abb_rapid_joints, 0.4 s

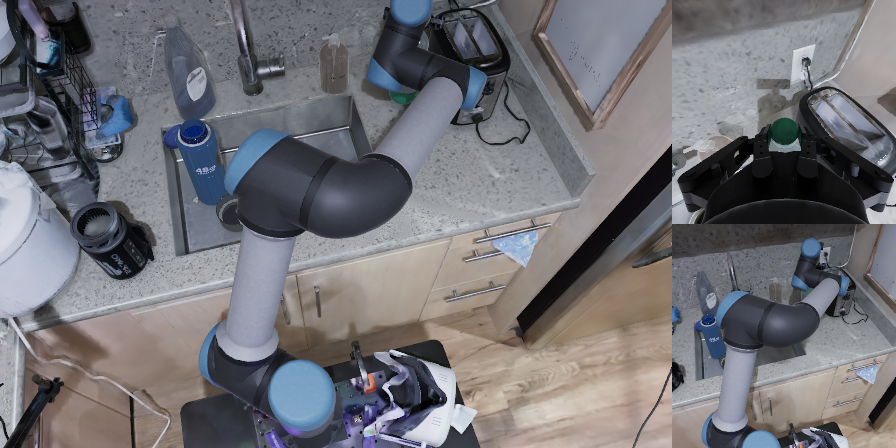R joints -225 -61 74 -147 -79 -11, 712 -466 407, 61 -35 -71, -50 -87 0, 40. Camera -204 -2 1251, 47 -14 -87, -28 -96 0
MoveAbsJ [-225.4,-60.6,73.6,-146.7,-79.3,-11.2], vmax, fine, tool0;
g_MoveTo 39.7;

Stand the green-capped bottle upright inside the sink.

MoveAbsJ [-225.4,-61.4,71.6,-144.2,-79.3,-11.2], vmax, fine, tool0;
g_MoveTo 0.0;
